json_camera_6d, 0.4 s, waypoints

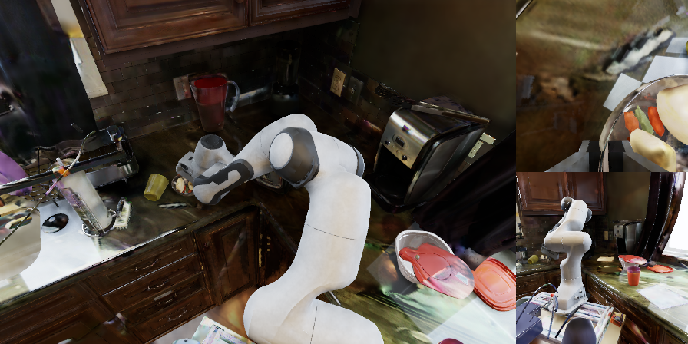R -230 65 1077, -31 56 77, -83 -55 7, 4. Camera 846, 1 -71 -70
{"arm": {"position": [-0.230, 0.065, 1.077], "rotation": [-0.462, 0.615, -0.639, -0.830, -0.553, 0.068], "gripper": 0.004}}

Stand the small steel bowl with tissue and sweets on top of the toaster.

{"arm": {"position": [-0.166, -0.036, 0.956], "rotation": [-0.824, 0.395, -0.407, -0.527, -0.798, 0.293], "gripper": 0.000}}
